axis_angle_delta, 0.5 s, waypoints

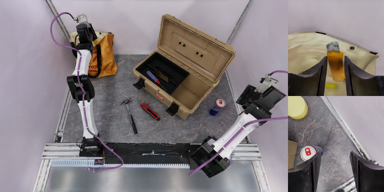R 199 -476 250, 69 -42 -59, -52 -85 -1, 56. L 697 393 255, 96 21 -19, 24 -96 12, 28. Camera -166 9 954, 49 3 -87, 1 -100 -3

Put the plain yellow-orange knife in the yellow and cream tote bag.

right position: 0.0 0.1 0.0; rotation: -0.69 -0.55 0.48 0.1; gripper: 5.7
left position: 0.0 0.2 -1.3; rotation: -0.38 0.72 0.58 0.9; gripper: 1.8
